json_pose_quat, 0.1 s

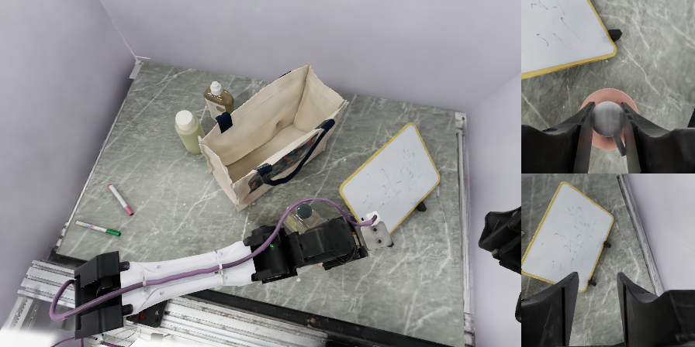R 290 -374 384, 85 -21 -48, -24 -97 0, 44. L 248 -192 167, 37 -75 -55, -89 -45 1, 29. Camera 127 -34 811, 35 10 -93, 22 -98 -2
{"right": {"position": [0.290, -0.374, 0.384], "rotation": [0.061, 0.855, -0.103, 0.505], "gripper": 0.044}, "left": {"position": [0.248, -0.192, 0.167], "rotation": [0.253, 0.751, -0.461, 0.400], "gripper": 0.029}}

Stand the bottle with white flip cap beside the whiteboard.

{"right": {"rotation": [0.062, 0.855, -0.103, 0.505]}, "left": {"position": [0.256, -0.202, 0.159], "rotation": [0.252, 0.744, -0.457, 0.418], "gripper": 0.000}}
